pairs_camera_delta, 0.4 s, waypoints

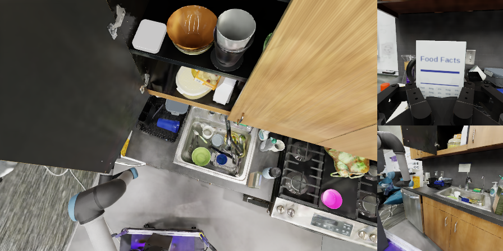R -491 118 1344, 10 -97 22, 99 9 -7, 52. Camera 1686, -1 -27 -96

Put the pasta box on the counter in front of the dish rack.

position x=+0 y=+0 z=+1 grip=+33
